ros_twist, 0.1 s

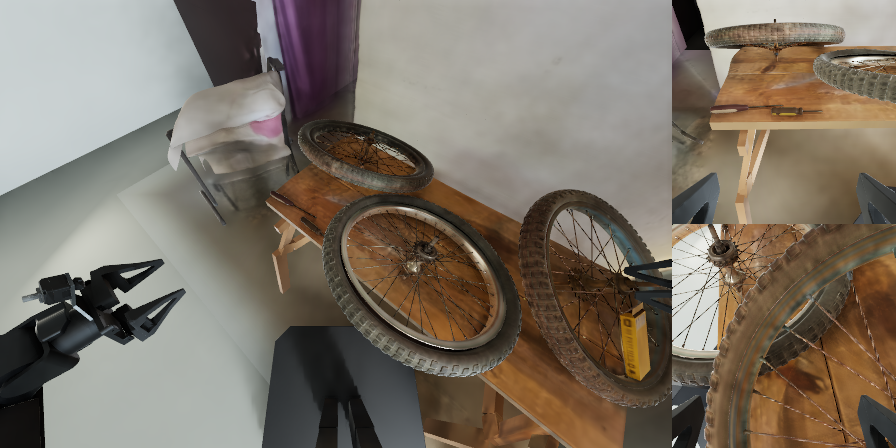R 319 -527 229, 38 70 -61, 61 -68 -41, 88. L 324 333 238, 71 -64 -29, -67 -74 1, 79. Base. Camera 218 24 619, 50 0 -87, 0 -100 0

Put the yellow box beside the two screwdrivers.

right_twist: {linear: {x: -0.162, y: -0.224, z: -0.085}, angular: {x: -0.34, y: 0.11, z: -0.39}}
right_gripper: {position: 0.090}
left_twist: {linear: {x: 0.000, y: 0.000, z: 0.000}, angular: {x: 0.00, y: 0.00, z: 0.00}}
left_gripper: {position: 0.080}
cmd_vel: {linear: {x: 0.000, y: 0.000}, angular: {z: 0.00}}
